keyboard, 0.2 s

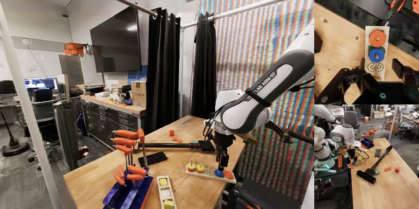R 275 410 494, 0 100 0, -28 0 -96, 52. Camera 474, -1 24 97, 100 2 0

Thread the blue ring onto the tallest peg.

> f3 x1
